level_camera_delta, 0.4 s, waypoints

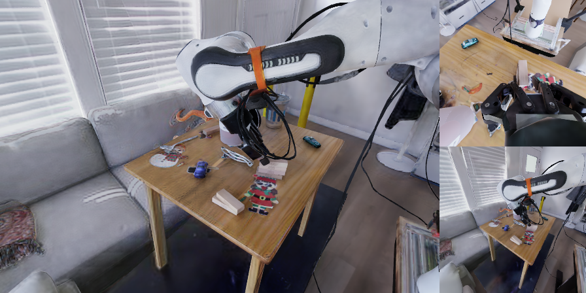R 130 364 533, 61 79 -9, -16 0 -99, 46. Camera 433, 0 53 85, 100 -1 0

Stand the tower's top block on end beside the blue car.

R508506499500499500499
